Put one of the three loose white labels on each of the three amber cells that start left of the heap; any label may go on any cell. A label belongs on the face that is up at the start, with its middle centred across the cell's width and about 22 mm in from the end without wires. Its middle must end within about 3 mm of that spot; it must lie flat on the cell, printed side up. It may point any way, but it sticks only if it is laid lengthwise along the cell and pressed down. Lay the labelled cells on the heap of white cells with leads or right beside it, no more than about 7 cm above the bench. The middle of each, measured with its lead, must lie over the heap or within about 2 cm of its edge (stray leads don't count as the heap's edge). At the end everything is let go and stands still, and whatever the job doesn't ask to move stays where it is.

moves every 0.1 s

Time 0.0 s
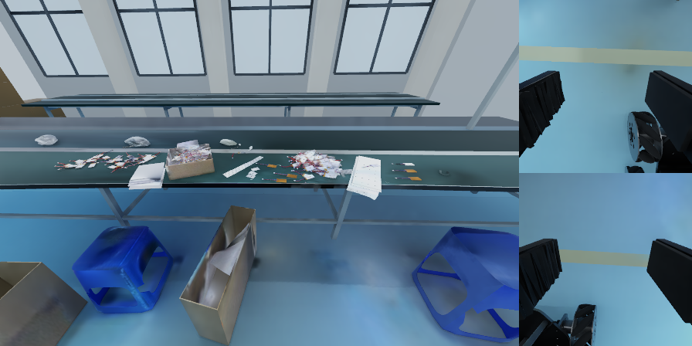C532 R598727287497596527600502505072e608626201 L388733257498598522600502504072e390619181 E504532

B500500498 E707515
E707515
E665507
E595501
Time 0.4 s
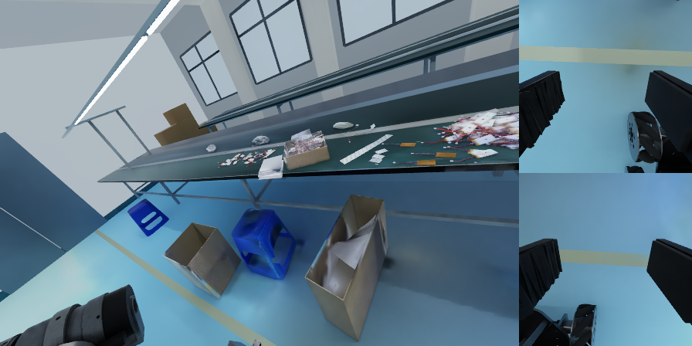C527 R607726234510596525590502456072e574625154 L408732310508598520589502455072e374619242 E536534

E528500
hold
hold
L500499503e500501503
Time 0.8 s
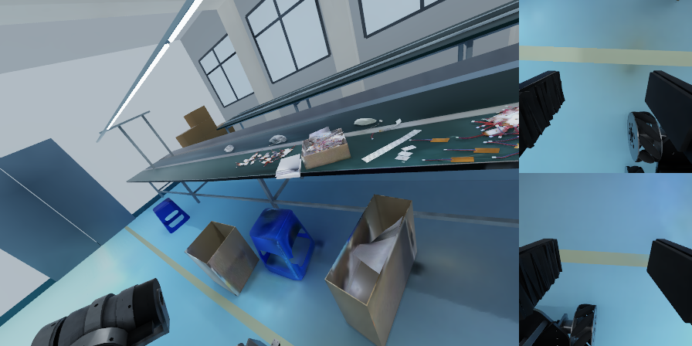C525 R606727224513596524586502449072e566626148 L414733317510598519585502447072e374619254 E541534

L500497515500501501500e499504510
L501493532501503501500e499507522
L504487548502505500500e498510533
L506480561502506500500e498511543
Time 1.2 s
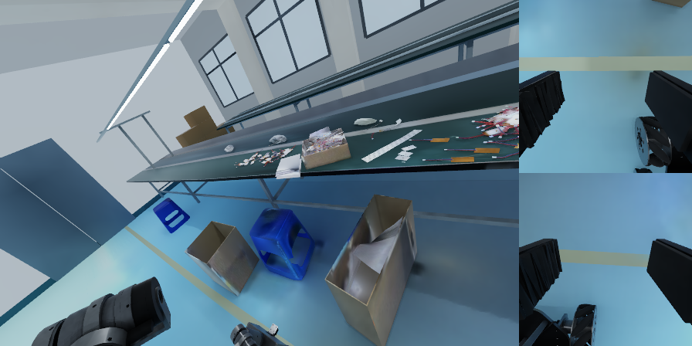C525 R606727224513596524586502449072e566626148 L414729332510598519582503443072e373622264 E541534

L509471571502507501500e499510552
L513460579503509500500e501507560
L516449582503511499500e501502566
L518437582502512498500e502496571
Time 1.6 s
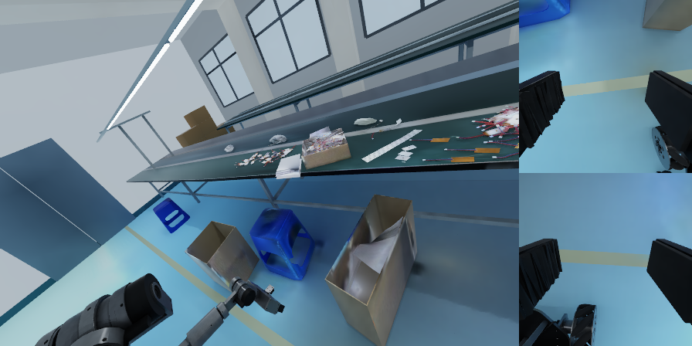C525 R606727224513596524586502449072e566626148 L418711363512597519573504431072e372623289 E541534

L520425580502515497500e502488573
L519413574504517497500e501480573
L516403564504519498500e500472569
L512396552504521498500e499464566
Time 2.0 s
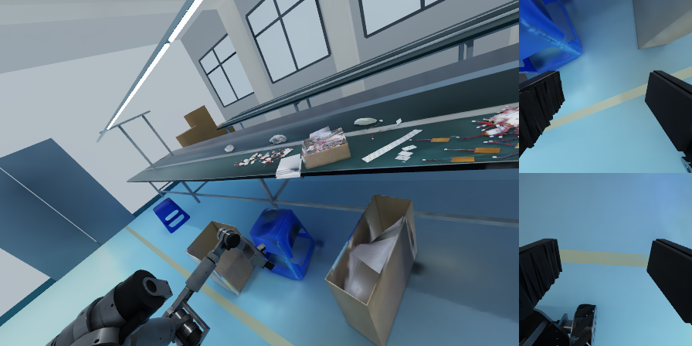C525 R606727224513596524586502449072e566626148 L425674391520596517551504414072e371614318 E541534

L506392541505522498500e496458558
L498392528506523499500e493454550
L491394516506524500500e490451542
L484400505507523501500e488450533
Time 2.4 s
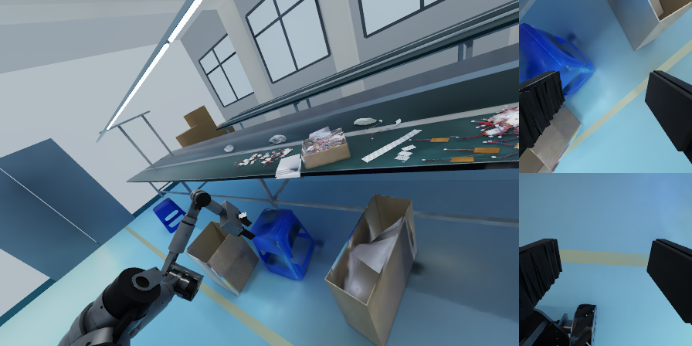C525 R606727224513596524586502449072e566626148 L422630399526595515518510402072e368595338 E541534

L479409497507522502500e486452524
L476420490507520504500e486455517
L474431486507517504500e486460510
L474444484506515504500e486467505
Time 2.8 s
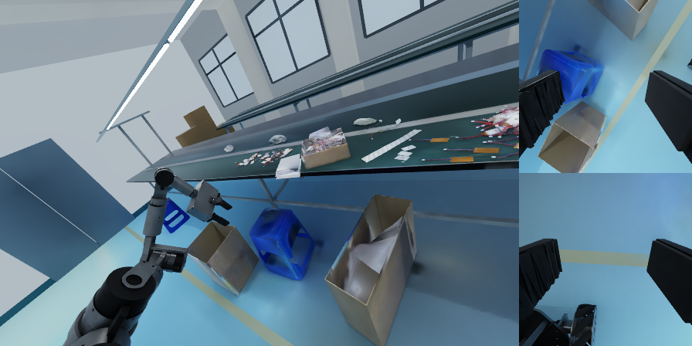C525 R606727224513596524586502449072e566626148 L412599394526595516489519403072e362578345 E541534

L477457485505512504500e488473502
L483470489503509503500e491480501
L490483494502505502500e495489500
L496494498e498496500
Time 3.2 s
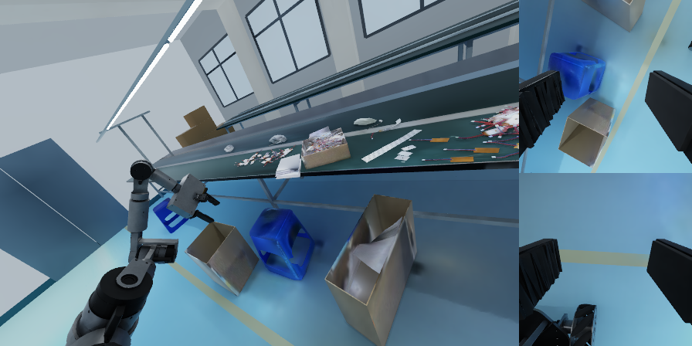C525 R606727224513596524586502449072e566626148 L406588390524596517477523405072e359570345 E541534

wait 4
B504498496
B509495493
B513492489
B516490488
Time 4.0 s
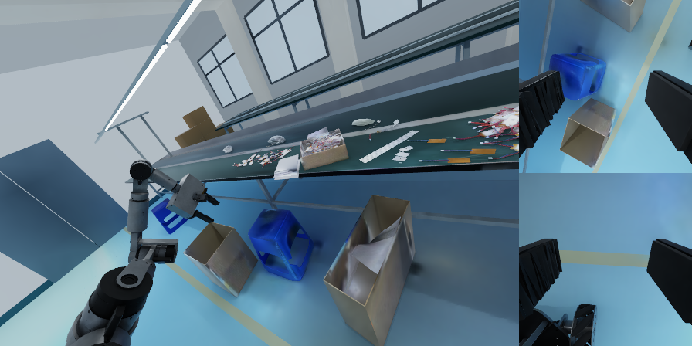C525 R605727223513596524586502448072e564626147 L406588389524596517476523405072e359571345 E541534

B517489487
B517489486
B517490486
B517490487
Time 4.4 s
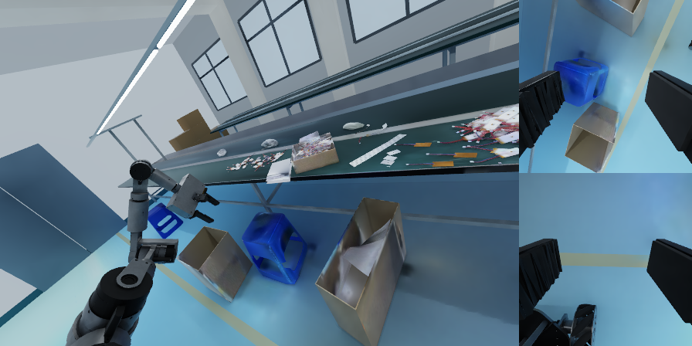C525 R606726227513596524585502448072e565625150 L408587394524596517476523406072e360569349 E541534

B517490487
B517490487
B517489487
B517489487
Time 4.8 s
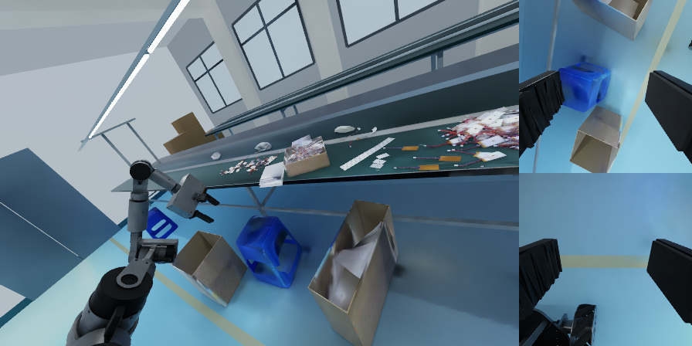C525 R605727223513596524585502448072e564626147 L408588391524596517476523406072e359571347 E541534

B517489487
B517489487
B517490486
B517490486
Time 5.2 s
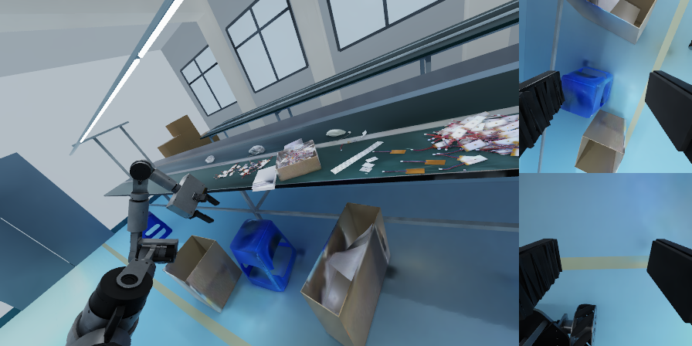C525 R606726223513596524585502447072e564625147 L409587391524596517476523406072e360570347 E541534

B517490486
B516490487
B516489487
B517489487
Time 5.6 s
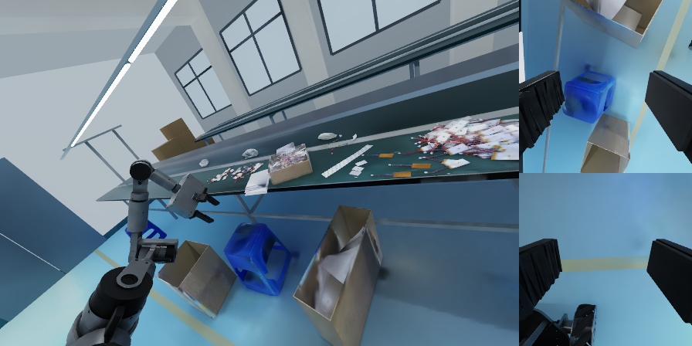C525 R603727226513596524585502448072e561626150 L405589393524596517476523406072e357571349 E541534

B517489487
B517490487
B517490487
B517490487
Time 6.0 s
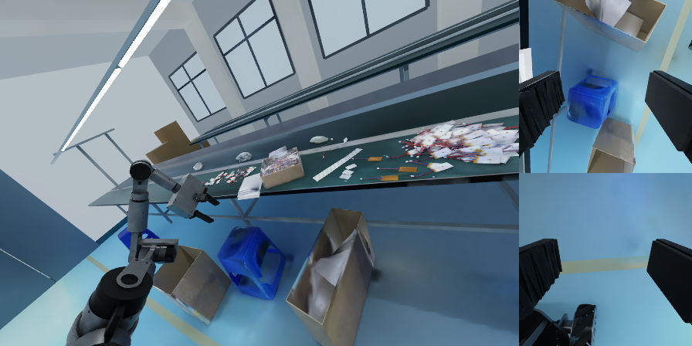C525 R605726223513596524585502448072e564626147 L407588390524596517476523406072e359570346 E541534

B517490487
B517489487
B517489486
B517489486
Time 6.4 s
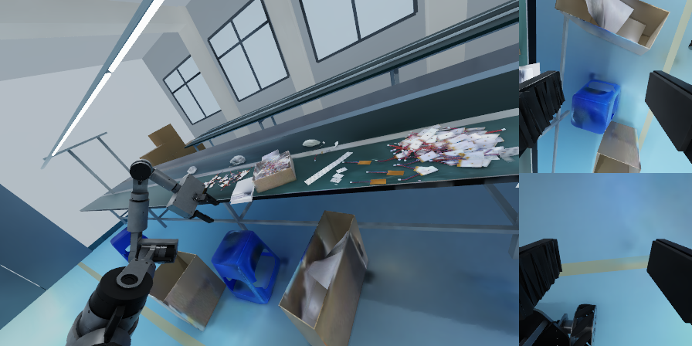C524 R605726224513596524585502447072e563625148 L409587393524596517475523406072e361569350 E541534

B517490487
B517490487
B517490487
B517490487
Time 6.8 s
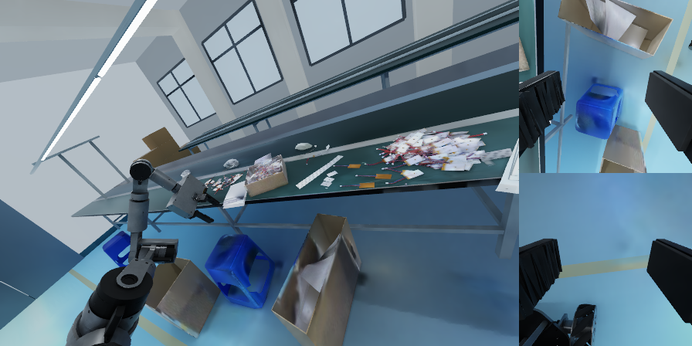C525 R603729221513596524585502448072e562629145 L405591388524596517476523406072e357573344 E541534

B517490487
B517490487
B517490487
B517490486
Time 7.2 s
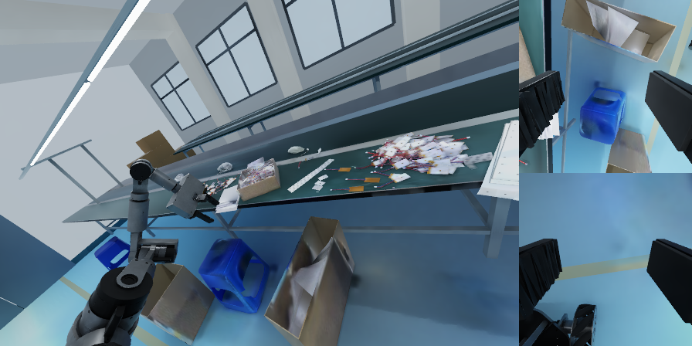C525 R604726226513596524586502448072e564625149 L406587392524596517476523405072e358570348 E541534

B517489486
B517489487
B517489487
B517490487
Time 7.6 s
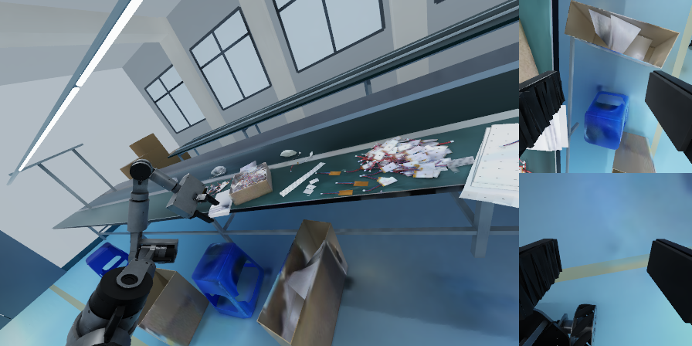C525 R601722224513596524585502448072e560621148 L403583392524596517476523406072e355566347 E541534

B517490487
B517490486
B518490486
B518490487
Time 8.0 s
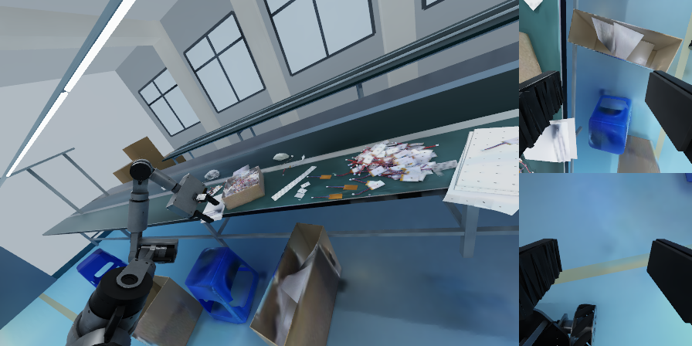C525 R604727222513596524584502446072e562626147 L409588392524596517474523406072e360571349 E541534

B518490487
B517490487
B517490487
B517490487
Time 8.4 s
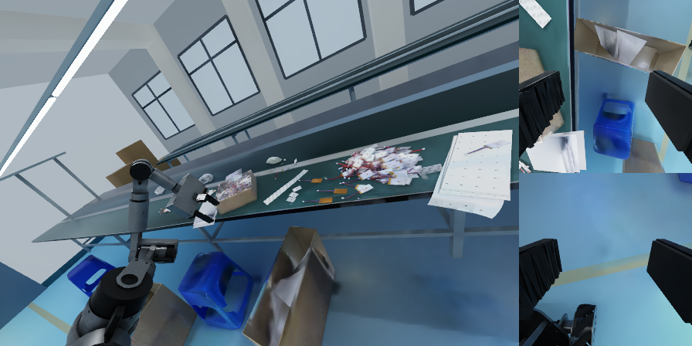C525 R606727226512596524586502449072e566626149 L405588390523596517477523405072e358571345 E541534

B517490487
B517490487
B517490487
B517490486
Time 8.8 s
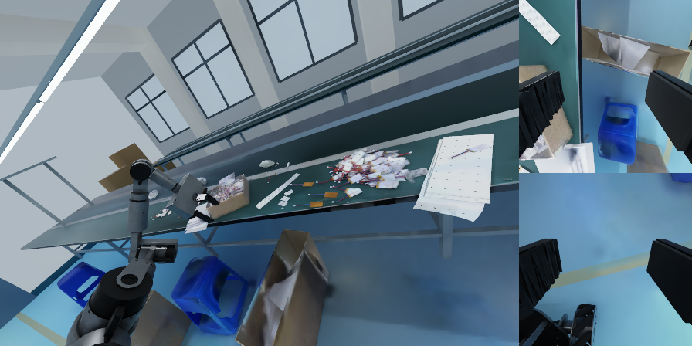C525 R604728223513596524585502448072e563627147 L407589391524596517476523406072e358572347 E541534

B517490487
B517490487
B517489487
B518490487
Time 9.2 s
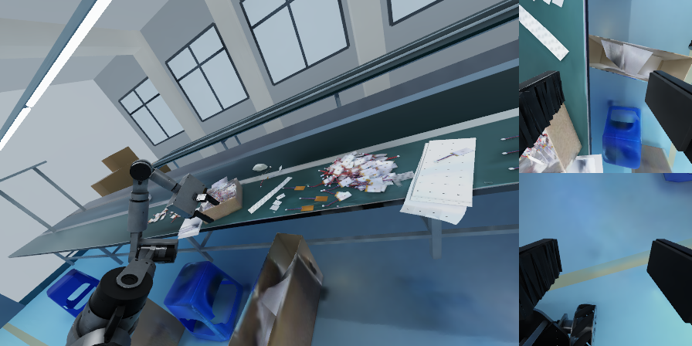C525 R606727223513596524585502448072e565626147 L407588390524596517476523406072e359571346 E541534

B518490486
B518490486
B517490487
B517490487
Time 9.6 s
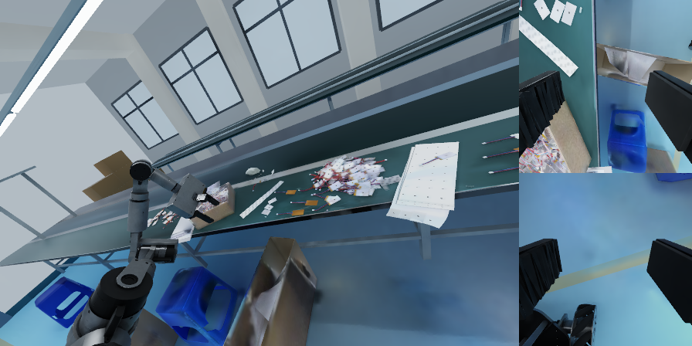C525 R607729224513596524586502448072e566628148 L408590390523596517477523405072e360573346 E541534

B517490487
B517490487
B517490487
B517490487
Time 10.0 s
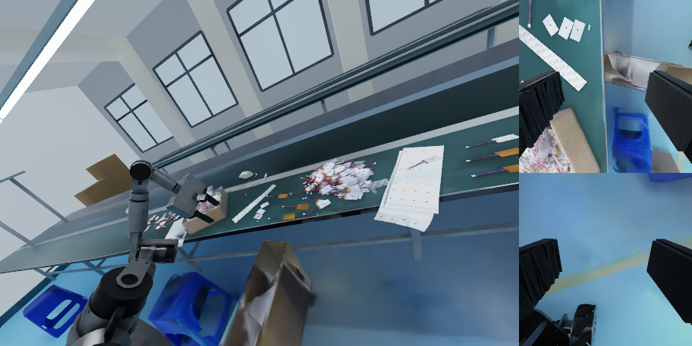C525 R601727221513596524585502448072e560627145 L403589388524596517476523406072e355571344 E541534

B517490486
B517490486
B518490487
B518490487
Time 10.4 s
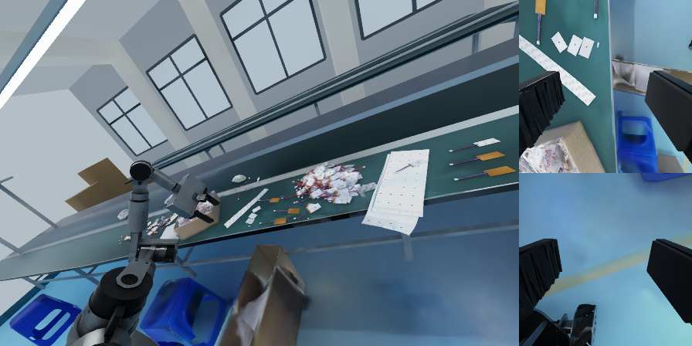C525 R603732223513596524586502449072e563631147 L403593388523596517477523405072e355576343 E541534

B518490487
B517490487
B517490487
B517490487
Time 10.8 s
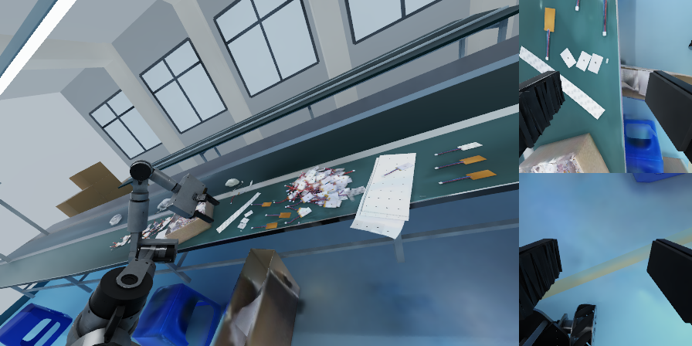C525 R601723220513596524585502447072e560622144 L404584388524596517476523406072e356567344 E541534

B517490487
B518490486
B518490486
B518490487
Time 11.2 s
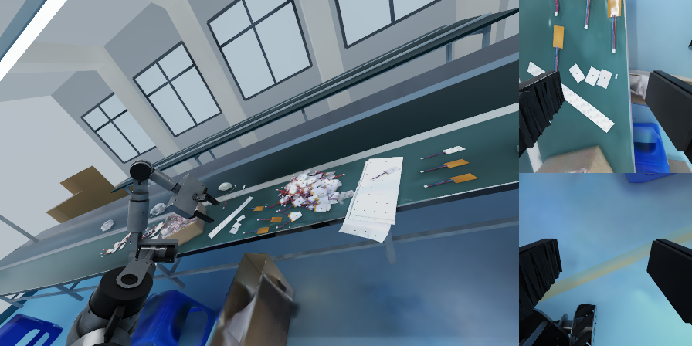C524 R605728221513596524585502447072e564627145 L408589389524596517476523406072e360572345 E541534

B517490487
B517490487
B517490487
B517490486
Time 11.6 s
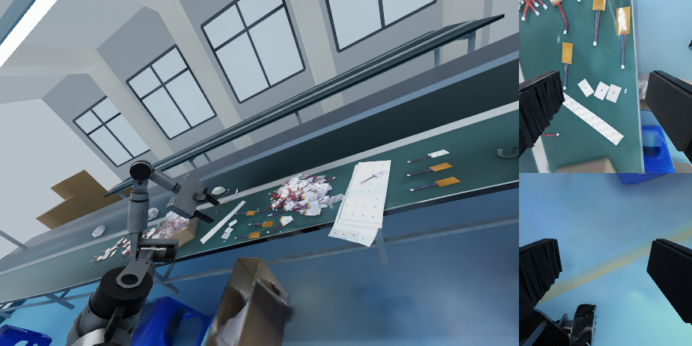C525 R606727224513596524586502448072e566626148 L407588390523596517477523405072e359570345 E541534

B518490486
B518490487
B518490487
B513493491
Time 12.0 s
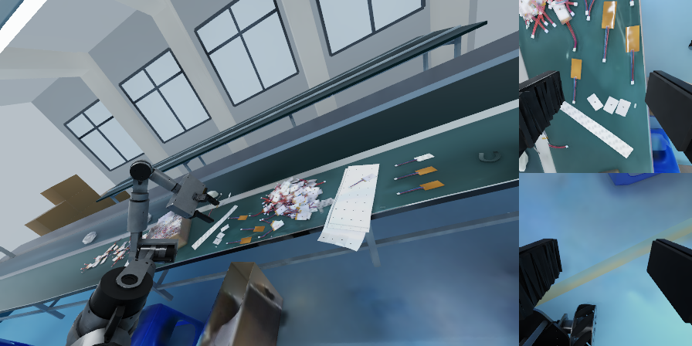C525 R602727221513596524585502448072e561626145 L404588388524596517476523406072e355570344 E541534

B509496494
hold
hold
hold
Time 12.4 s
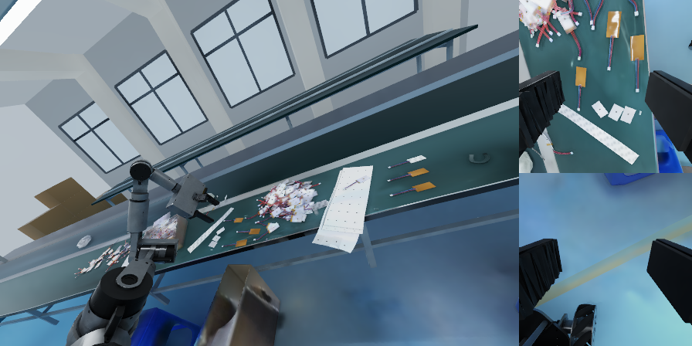C525 R604727226513596524585502448072e564626150 L407588393524596517476523406072e358571349 E541534

hold
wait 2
L501501500e500499500
L503505502498499501500e499495500
L506510504495497502500e499490501
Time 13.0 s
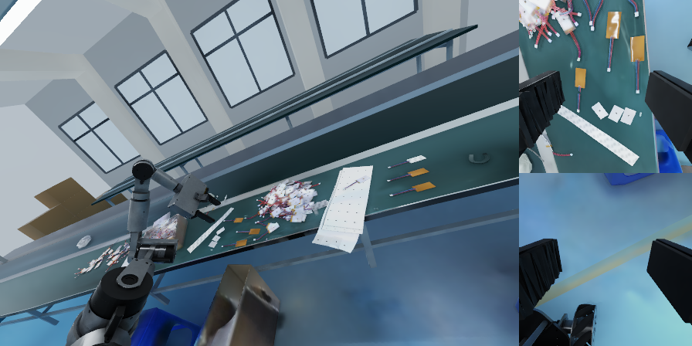C525 R604727226513596524585502448072e564626150 L408589393523596515477520405072e358569349 E541534

L506515506493495503500e498486501
L504520509493493504500e497483500
L501525511492491505500e497481500
L495529512492488505500e497480499
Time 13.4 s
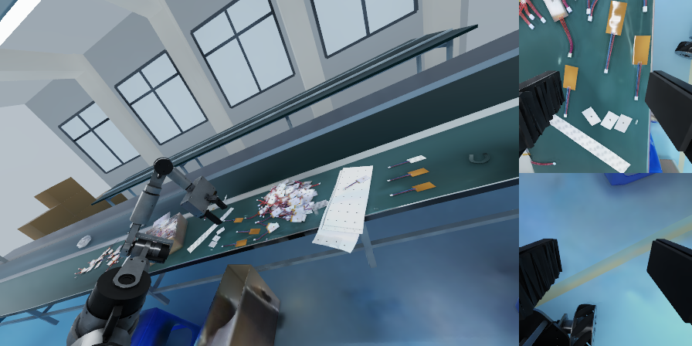C525 R604727226513596524585502448072e564626150 L409598397516598507487509401072e357562349 E541534

L488532514492485505500e496480498
L480535516492483506500e497479498
L473534518494481506500e498480498
L467531518496480506500e497483497
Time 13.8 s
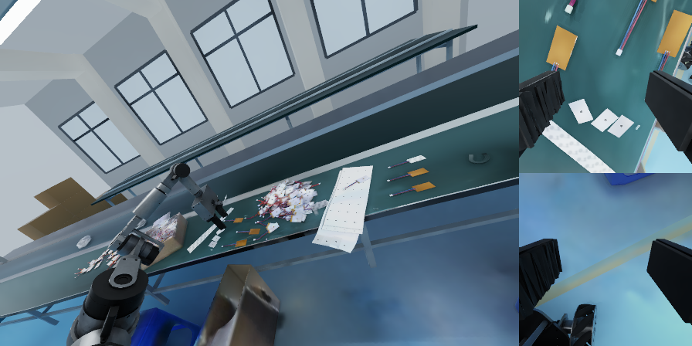C525 R604727226513596524585502448072e564626150 L400613404508600500513499401072e356554348 E541534

L462528517498481506500e497485497
L462523516499482505500e497486496
L464517513500484505500e497489497
L471513508500489504500e498492498
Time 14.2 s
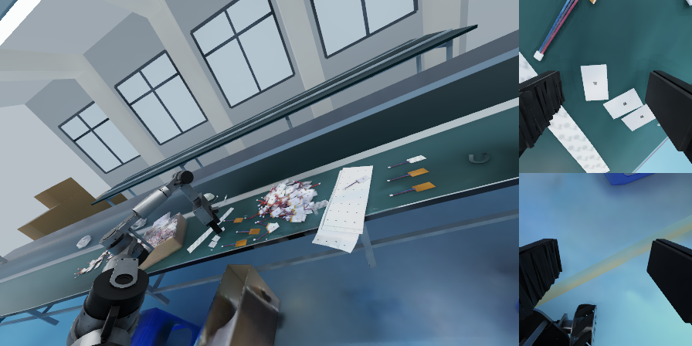C525 R604727226513596524585502448072e564626150 L386622410501600500537499407072e355549347 E541534

L482508505500494502500e499496498
L493503502e500499499
hold
hold
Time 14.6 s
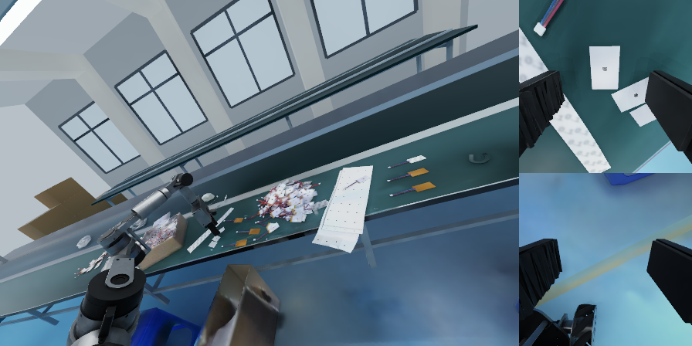C525 R604727226513596524585502448072e564626150 L382623411500600500541500409072e355548346 E541534

hold
hold
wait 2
L504504501500499500469
L507507502500499501469
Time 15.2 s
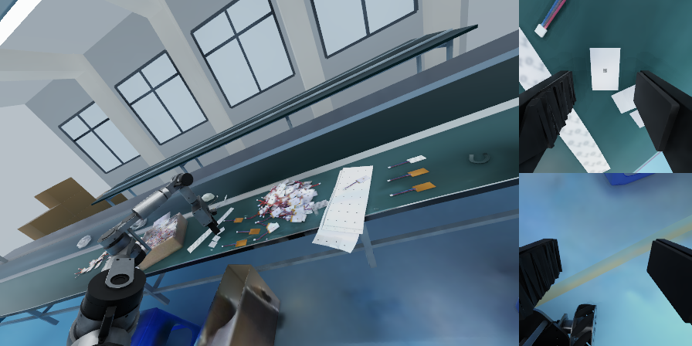C525 R604727226513596524585502448072e564626150 L383624411500600500541500409048e355548346 E541534

L505506501500500501490
L505506501
L505506501
L504505501
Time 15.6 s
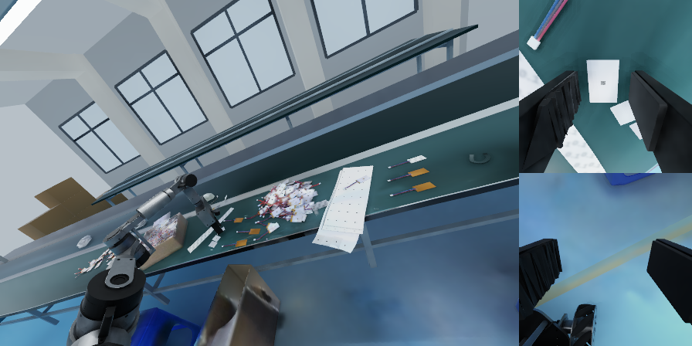C525 R604727226513596524585502448072e564626150 L385626412500600500541500409042e356550348 E541534

L502506501
L500507500
L500506500
L500505500
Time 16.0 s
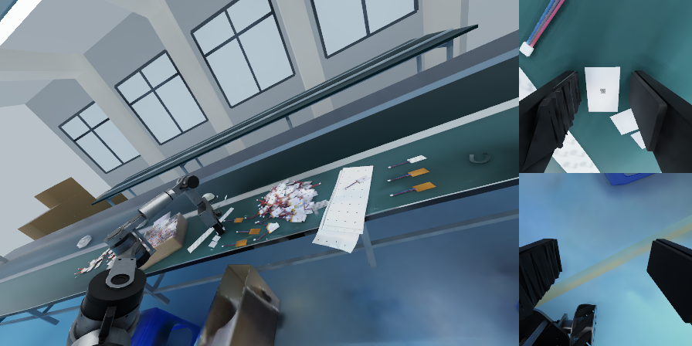C525 R604727226513596524585502448072e564626150 L386628412500600500541500409042e356551348 E541534

L500504500
L499503500
L499501500500499500483
L500501499500500500483
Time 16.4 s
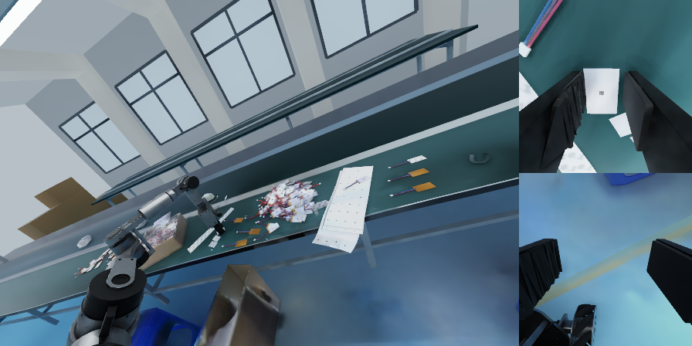C525 R605727226513596524585502448072e564626150 L386629412501600500541500409030e356550348 E541534

L500501499500500500493
hold
hold
hold
L499499500
